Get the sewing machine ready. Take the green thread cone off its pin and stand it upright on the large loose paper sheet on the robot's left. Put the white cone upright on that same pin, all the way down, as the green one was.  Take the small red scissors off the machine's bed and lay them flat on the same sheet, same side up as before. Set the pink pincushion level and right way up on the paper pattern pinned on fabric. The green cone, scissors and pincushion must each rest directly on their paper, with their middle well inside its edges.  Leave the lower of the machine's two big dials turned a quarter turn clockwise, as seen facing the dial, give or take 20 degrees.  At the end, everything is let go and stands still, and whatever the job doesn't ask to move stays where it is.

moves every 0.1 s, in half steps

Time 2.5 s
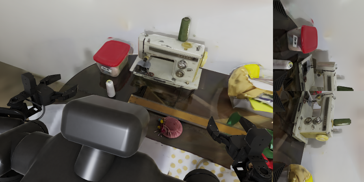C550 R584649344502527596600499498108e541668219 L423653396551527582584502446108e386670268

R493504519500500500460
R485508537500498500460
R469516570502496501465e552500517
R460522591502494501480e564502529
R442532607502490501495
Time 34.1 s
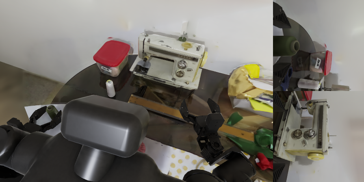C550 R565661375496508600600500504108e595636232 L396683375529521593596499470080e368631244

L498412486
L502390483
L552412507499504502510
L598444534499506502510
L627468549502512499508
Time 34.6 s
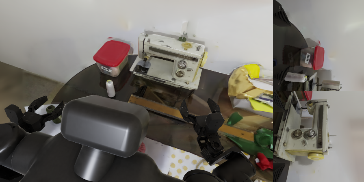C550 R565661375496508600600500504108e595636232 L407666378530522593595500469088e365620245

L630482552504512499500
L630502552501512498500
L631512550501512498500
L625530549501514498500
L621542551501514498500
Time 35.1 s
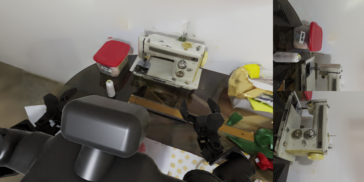C550 R565661375496508600600500504108e595636232 L438670391540521589591500459090e357640268

L604558555500512500500
L595562560500510500500e539596593
L562556556e545578560
L540542547
L515522527
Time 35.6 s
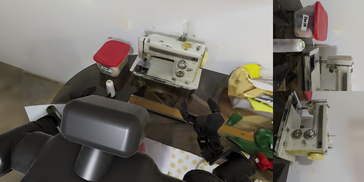C550 R565661375496508600600500504108e595636232 L455683404544522587589500455090e364659287

L505506509
hold
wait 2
L512512522
L523522546
L529524561
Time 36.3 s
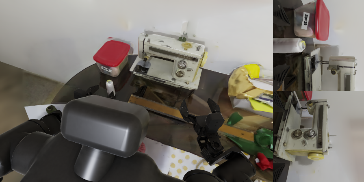C550 R565661375496508600600500504108e595636232 L458686410544522587589500455090e368663292

L532520566
L529514556
L522508544
L512504522502500499460
L502502508502500499460
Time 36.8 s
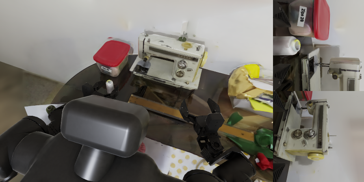C550 R565661375496508600600500504108e595636232 L463689420545521587589500455075e375669301

L500504500500500500460
L500502500500500500460
L500500500500500500460
L500500500500500500460
L500500500500500500460
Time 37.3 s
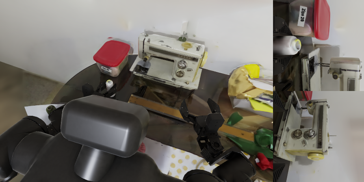C550 R565661375496508600600500504108e595636232 L464689420545521587589500454041e375669301

L500500500500500500460
L499474498500500500460
L499450496
L510404499
L521382503502502499490
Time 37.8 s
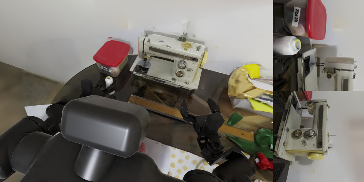C550 R565661375496508600600500504108e595636232 L465679420544523587589499455041e374667304

L547362512504508499490
L563368520504508499490
L578372527506508498490e564516593
L590380528505510497490e583514600
L595384529505510497490
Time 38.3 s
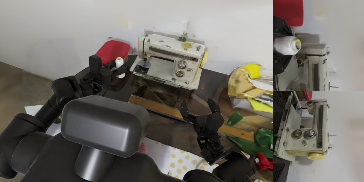C550 R565661375496508600600500504108e595636232 L483650425551522583585499448041e386668324

L592390534504508499490
L596394532502508499490
L598394532504508499490
L600400533504510499490
L602408535502510499490
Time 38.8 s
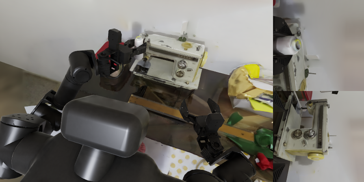C550 R565661375496508600600500504108e595636232 L507627433557522579581500442041e410659348

L605414536500508500490e604436565
L607418536500506500490e597430555
L611426535501508498490
L613432536502508499490
L616444538500506500490
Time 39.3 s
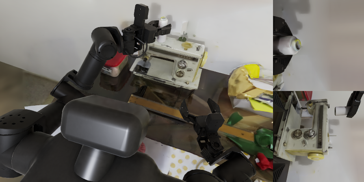C550 R565661375496508600600500504108e595636232 L535609442562521575577499436041e434641361

L620444538500506500490
L612468549e568398515
L607484558501502502490e566394505
L574508561
L551516551
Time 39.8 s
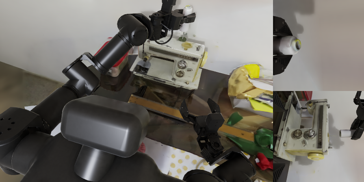C550 R565661375496508600600500504108e595636232 L562604454566521572574498433041e450619363

L516512535
L497502519
L499498502
hold
hold
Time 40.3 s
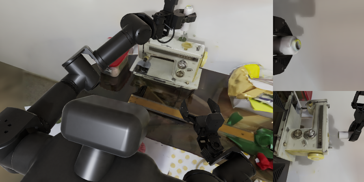C550 R565661375496508600600500504108e595636232 L563605457564522573575500434041e451613363

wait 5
L500514500
L500530500
L498552501
L498560501
L500554500
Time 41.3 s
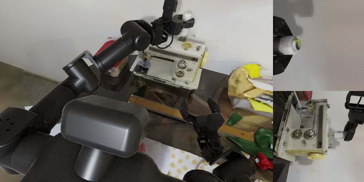C550 R565661375496508600600500504108e595636232 L562613457564521574575500434041e450618363

L502546499
L502530499e489504505
L500524500e489498505
L495510505502500501540
L499504502500500500540
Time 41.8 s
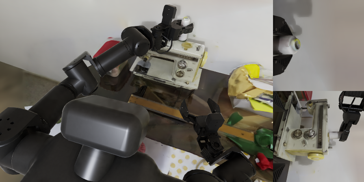C550 R565661375496508600600500504108e595636232 L563618457565521573575499434052e448620364

L500504500500500500536
L500506500498500501519
L500506500498500501507
L500506500
hold
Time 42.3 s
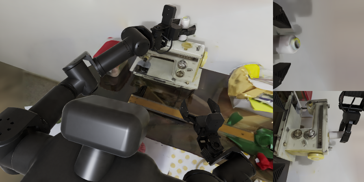C550 R565661375496508600600500504108e595636232 L563618457565521573575499434080e447620364

hold
hold
L488500487500500500520
L476498471500500500520
L457492449502502499516
L447488431502502499507
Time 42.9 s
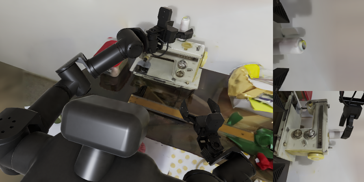C550 R565661375496508600600500504108e595636232 L555619451564522574576499435100e439625366

L440486423
L443484420
L456486437
L469490452
L485494475
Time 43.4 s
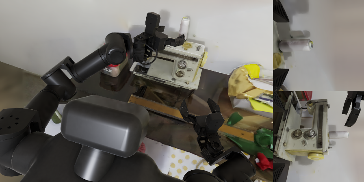C550 R565661375496508600600500504108e595636232 L544616436565521573575499434101e424632366

L495498491
hold
hold
hold
hold
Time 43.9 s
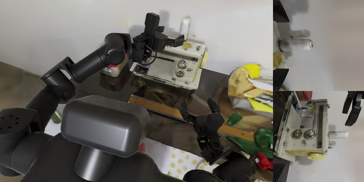C550 R565661375496508600600500504108e595636232 L544616436565521573575499434101e423632366

hold
hold
hold
hold
hold
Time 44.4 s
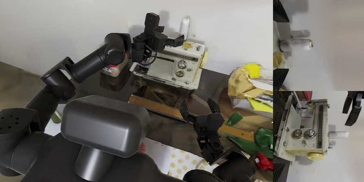C550 R565661375496508600600500504108e595636232 L544616436565521573575500434101e423632366

hold
hold
hold
hold
hold
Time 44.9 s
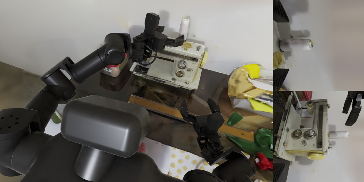C550 R565661375496508600600500504108e595636232 L544616435565521573575500434101e423632366

done
